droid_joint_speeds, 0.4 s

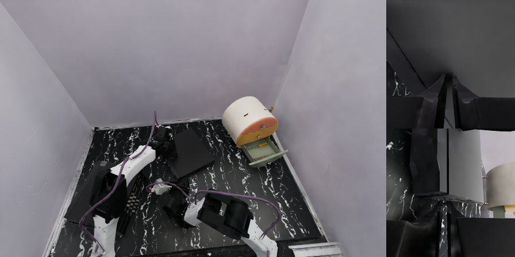R joints 61 128 60 40 61 -40, 348 8 32, 97 -4 -22, 18 -44 88, 4. L joints -26 128 104 -30 0 -32, 479 46 64, 53 -26 -81, 1 -95 31, 8. Camera -48 -33 873, 65 -2 -76, -7 -100 -3

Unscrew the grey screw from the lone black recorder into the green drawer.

[0.00, -0.19, 0.00, -0.24, 0.00, 0.04, 1.00, 0.00, 0.00, 0.00, 0.00, 0.00, 0.00, 0.91]
